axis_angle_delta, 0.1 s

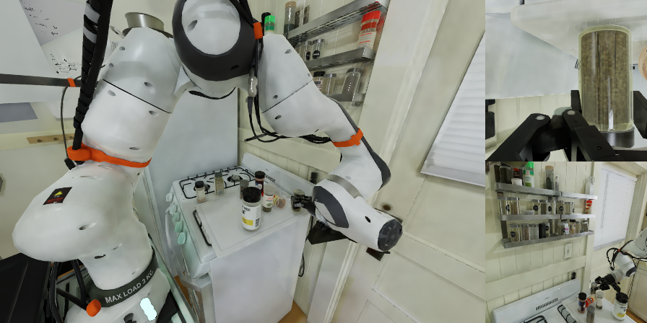R 569 -150 128, 52 77 -37, -83 56 0, 44. Camera 17 -368 500, 66 66 -36, 71 -70 1

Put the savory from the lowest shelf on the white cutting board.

position: 0.0 0.0 0.0; rotation: 0.28 0.55 -0.78 0.2; gripper: 1.0
